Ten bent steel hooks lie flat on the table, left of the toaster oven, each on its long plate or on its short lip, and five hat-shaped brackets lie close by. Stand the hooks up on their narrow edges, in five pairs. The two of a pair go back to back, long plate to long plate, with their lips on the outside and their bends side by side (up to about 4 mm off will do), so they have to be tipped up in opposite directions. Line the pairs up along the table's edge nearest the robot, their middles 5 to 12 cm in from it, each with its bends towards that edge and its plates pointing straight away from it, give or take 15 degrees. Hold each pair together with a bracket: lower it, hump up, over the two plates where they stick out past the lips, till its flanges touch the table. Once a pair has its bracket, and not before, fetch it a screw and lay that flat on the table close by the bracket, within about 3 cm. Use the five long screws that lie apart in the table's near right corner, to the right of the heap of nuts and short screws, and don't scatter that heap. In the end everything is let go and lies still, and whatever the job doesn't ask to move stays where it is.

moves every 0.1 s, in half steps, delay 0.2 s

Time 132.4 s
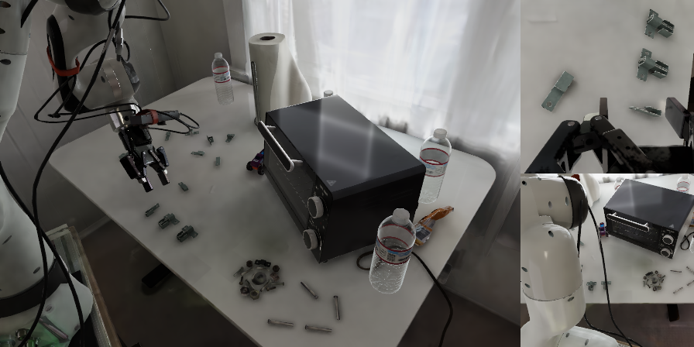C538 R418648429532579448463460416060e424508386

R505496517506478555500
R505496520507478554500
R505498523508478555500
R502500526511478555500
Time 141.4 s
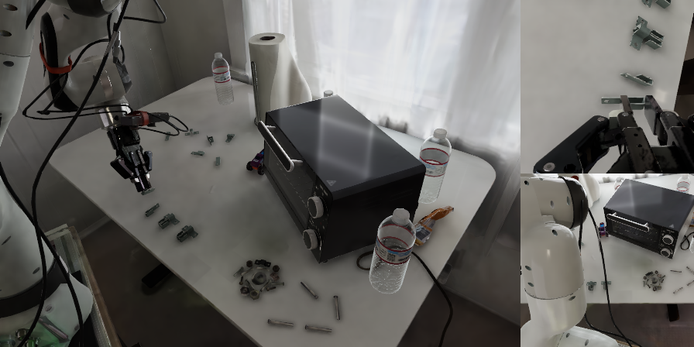C538 R407649430529581449463460416020e423509388

R480504508509520439490
R477508508509520439490
R480518505510518441490
R482526501510518441490
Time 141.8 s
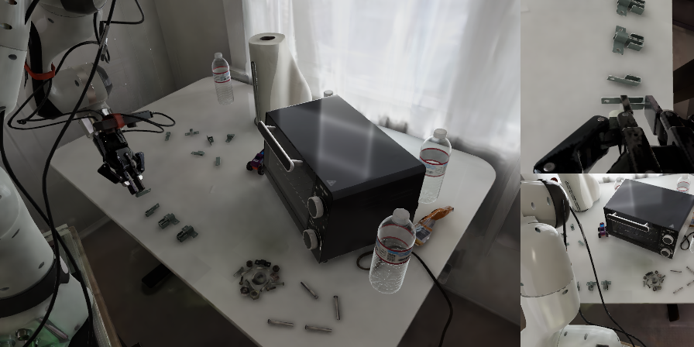C538 R403648427546571447444477420020e415511395

R494534497508514451490
R504538496505510462490
R510532502505508473490
R514526506502506482490
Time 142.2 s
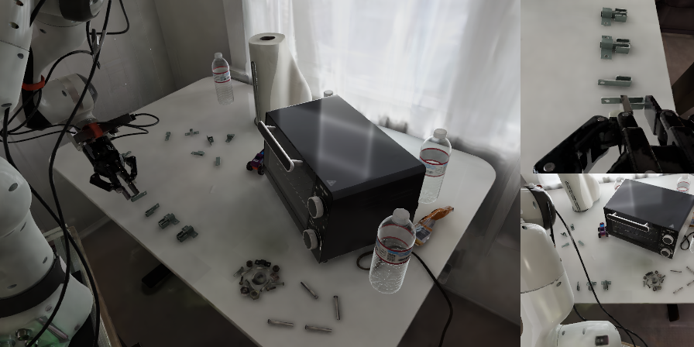C538 R401651425557563447436492423020e409514401

R514518509503504486490
R514514509502502487490
R514514506500500489490
R514514503502500490490
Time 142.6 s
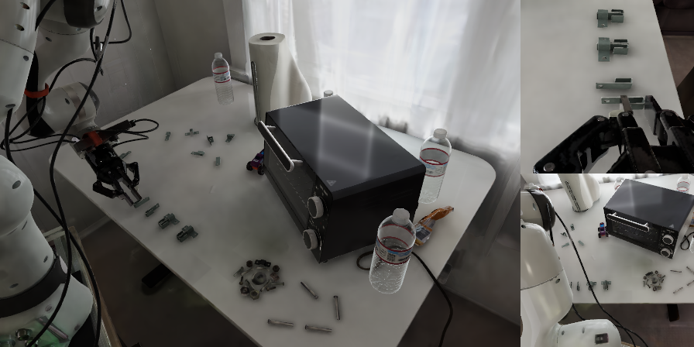C538 R403654423558560446434496425020e409517403

R516516499502500490490
R514516498502500490490
R510514499502500493490
R504514502502500493490
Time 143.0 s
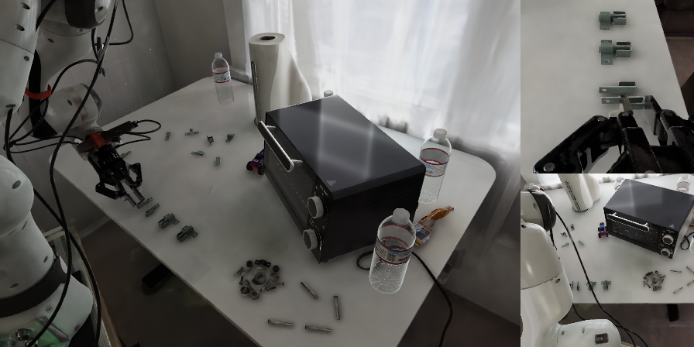C538 R405654422559559445434497425020e410518403

R503512503502500493490
R503512506502500493490
R503512506502500493490
R501510504503500494490
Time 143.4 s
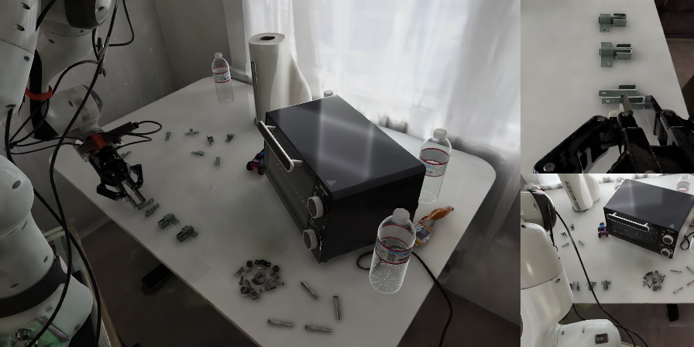C538 R405655422559559445434498425020e410518404

R501508504
R500502506e507514507
R500498506
R498496507
